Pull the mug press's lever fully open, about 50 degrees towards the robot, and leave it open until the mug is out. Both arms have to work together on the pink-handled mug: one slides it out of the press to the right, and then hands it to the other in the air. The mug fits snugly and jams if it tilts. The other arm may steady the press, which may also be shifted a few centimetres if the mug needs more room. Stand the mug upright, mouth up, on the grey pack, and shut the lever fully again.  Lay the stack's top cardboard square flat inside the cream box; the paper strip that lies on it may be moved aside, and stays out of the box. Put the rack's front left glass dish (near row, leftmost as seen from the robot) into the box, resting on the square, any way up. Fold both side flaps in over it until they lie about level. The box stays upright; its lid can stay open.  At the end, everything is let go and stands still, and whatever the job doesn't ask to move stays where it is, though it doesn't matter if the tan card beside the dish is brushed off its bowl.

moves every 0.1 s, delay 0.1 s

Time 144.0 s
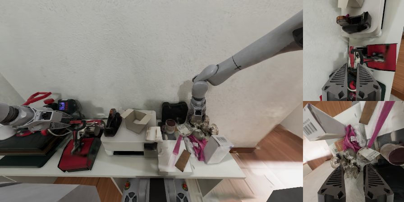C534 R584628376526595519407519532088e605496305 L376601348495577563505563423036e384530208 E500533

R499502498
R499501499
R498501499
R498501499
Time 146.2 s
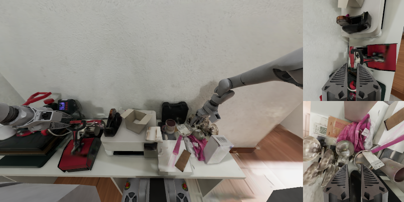C534 R589650387476596514407482469049e612522307 L376601348495577563505563423036e384530208 E500533

R497511502500499501492
R495509502500499500492
R496509503500500500492
R496507502500500500492
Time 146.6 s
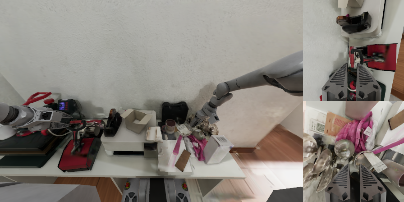C534 R589654388476596513407481468037e610526308 L376601348495577563505563423036e384530208 E500533

R496506502500500501492
R497505503501500501494
R496505502
R496504501
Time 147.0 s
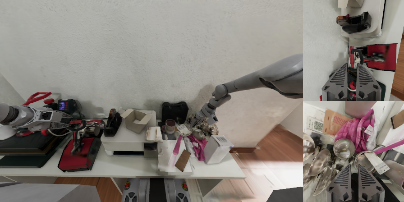C534 R588657388476596514407481467027e609528309 L376601348495577563505563423036e384530208 E500533

R497503501
R498501502
R498500503
R498499502
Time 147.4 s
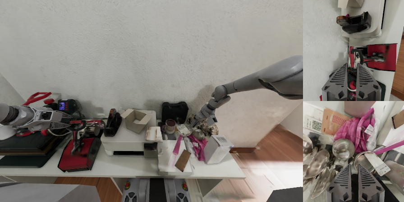C534 R588658388476596514407481468027e609529309 L376601348495577563505563423036e384530208 E500533

R498499502
R498499502
R498499502
R498499501
hold
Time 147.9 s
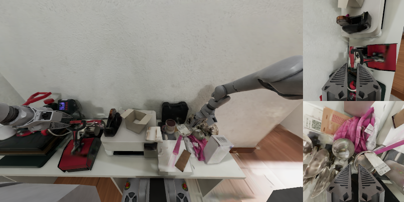C534 R587658388475596514407481468027e609529309 L376601348495577563505563423036e384530208 E500533

hold
R499502501
R499504501
R499506500
R498506500
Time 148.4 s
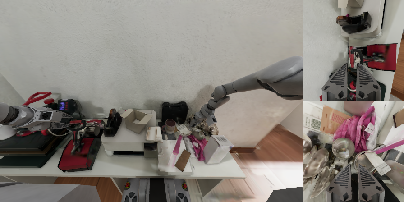C534 R587659389476596514407481468027e608530309 L376601348495577563505563423036e384530208 E500533

R498505500
R498505500
R498505500
R497506499
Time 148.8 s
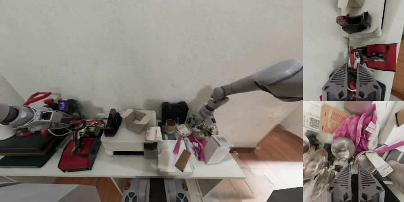C534 R587661389476596514407481468027e608532310 L376601348495577563505563423036e384530208 E500533

R498505499
R498505500
R498505501
R498506500
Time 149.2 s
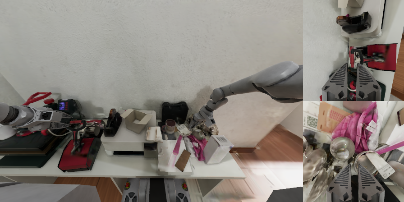C534 R586663390476596514407481468027e607533310 L376601348495577563505563423036e384530208 E500533

R498506499
R500500500
R500500500
hold
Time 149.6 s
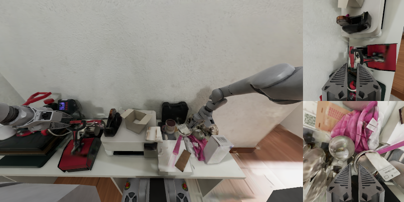C534 R586663391475596515407481467027e606534310 L376601348495577563505563423036e384530208 E500533

R501502497
R501502496
R501501497
R501501497
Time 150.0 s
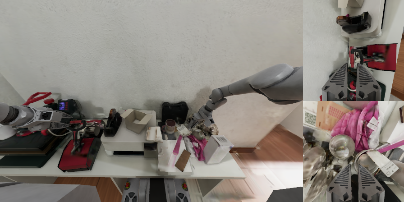C534 R586663391475596515407481467027e606534310 L376601348495577563505563423036e384530208 E500533

R501501497
R501501497
R501501498
hold
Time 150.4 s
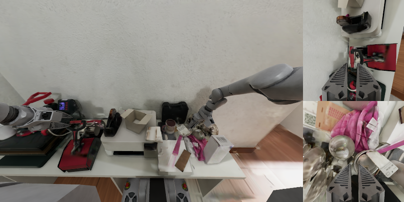C534 R586663391475596514407481468027e606535310 L376601348495577563505563423036e384530208 E500533

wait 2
R500502499
R500504498
R499505499
R499505499
R499505501
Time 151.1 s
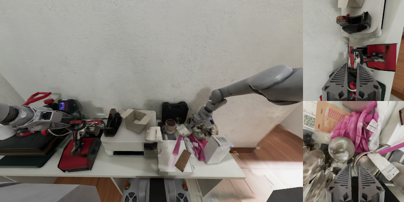C534 R586665389475596513407481468027e606535310 L376601348495577563505563423036e384530208 E500533

R498504501
R497504501
R497504502500500500500
R500500500
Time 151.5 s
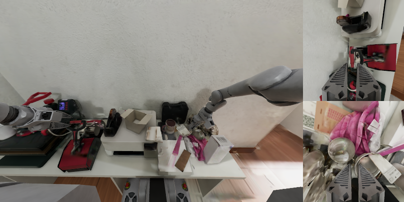C534 R586666389476596513407481468026e606536310 L376601348495577563505563423036e384530208 E500533

R500500500
R500499500
hold
hold
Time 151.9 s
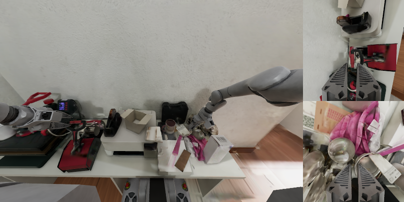C534 R586666389475596513407481468026e606536310 L376601348495577563505563423036e384530208 E500533

hold
R500498501
R501498501500500500495
R501499501500500500495
R501500500500500500493
R501500500500500500493
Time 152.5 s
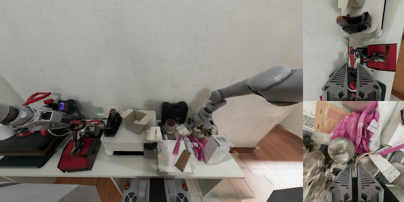C534 R586665389475596513407481468019e606536310 L376601348495577563505563423036e384530208 E500533

R500500500500500500493
R500500500500500500494
R500500500500500500495
R500500500500500500495
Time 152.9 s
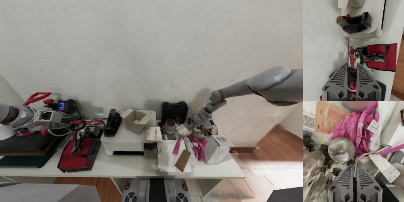C534 R586665389475596513407481468009e606536310 L376601348495577563505563423036e384530208 E500533

R500500500500500500495
hold
hold
hold
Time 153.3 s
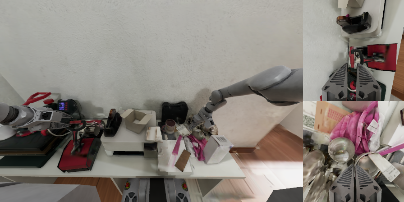C534 R586665389475596513407481468003e606536310 L376601348495577563505563423036e384530208 E500533

R500501500500500500507
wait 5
R500498500499502502505
R500495499498503505500
R500495498498505506500
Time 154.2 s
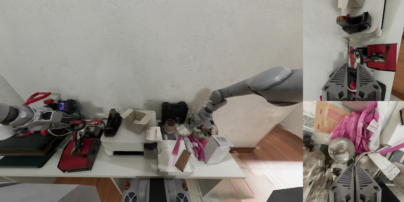C534 R586665389474596513407479469003e606536310 L376601348495577563505563423036e384530208 E500533

R500495498498506506500
R499496498499509504500
R498497500499511503500
R497496499500512503500
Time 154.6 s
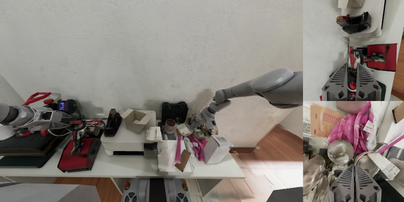C534 R587664388470594514406473481003e608537308 L376601348495577563505563423036e384530208 E500533

R498495500500512502500
R498495501500512502500
R497495503501512501500
R497496501501512501500
